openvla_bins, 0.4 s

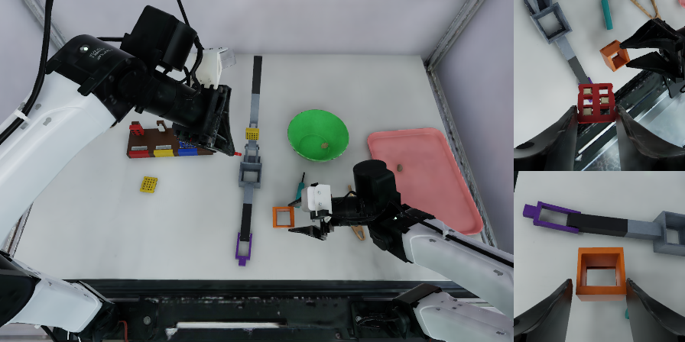R 78 99 655, -94 10 34, 0 -96 27, 46. L -61 -48 533, 55 16 82, 79 21 -58, 35. Camera 715, 2 -44 -90

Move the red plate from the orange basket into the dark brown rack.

128 131 135 111 119 134 92 129 128 128 128 128 128 60
